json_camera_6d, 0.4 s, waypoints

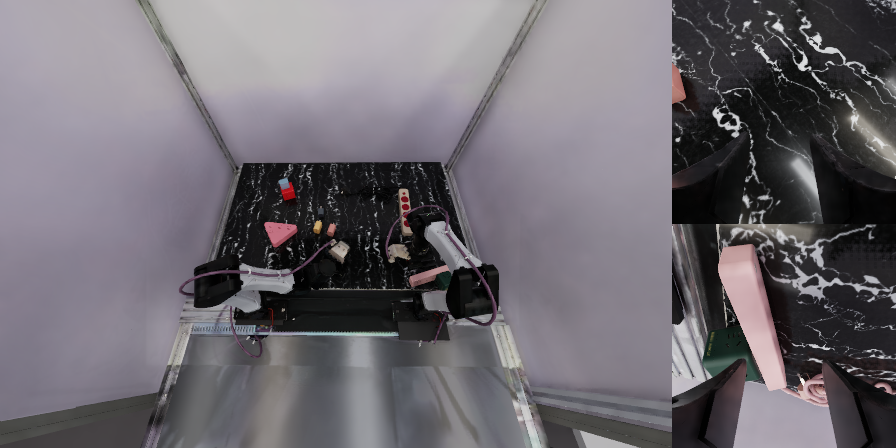R 334 145 912, 6 64 77, -16 -75 64, 61. L 29 129 923, 59 -46 67, 78 54 -31, 49. Camera 964, -2 -50 -86
{"right": {"position": [0.334, 0.145, 0.912], "rotation": [-0.985, 0.160, -0.062, -0.162, -0.752, 0.639], "gripper": 0.061}, "left": {"position": [0.029, 0.129, 0.923], "rotation": [0.221, -0.706, -0.673, 0.780, 0.542, -0.312], "gripper": 0.049}}

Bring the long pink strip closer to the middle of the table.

{"right": {"position": [0.334, 0.172, 0.901], "rotation": [-0.960, 0.263, -0.101, -0.257, -0.672, 0.694], "gripper": 0.062}, "left": {"position": [0.029, 0.129, 0.923], "rotation": [0.219, -0.706, -0.674, 0.780, 0.541, -0.313], "gripper": 0.050}}
